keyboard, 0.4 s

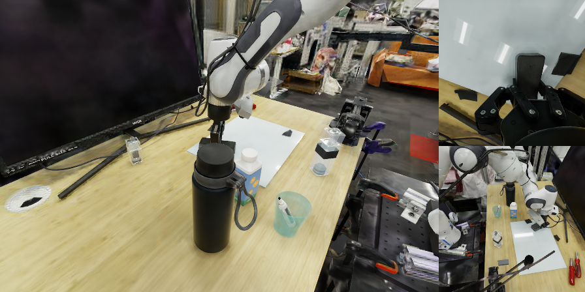R 14 428 646, -1 100 0, -19 0 -98, 48. Camera 448, 3 55 83, 100 -5 0

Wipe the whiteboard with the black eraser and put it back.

> d23 r1 w34 x40
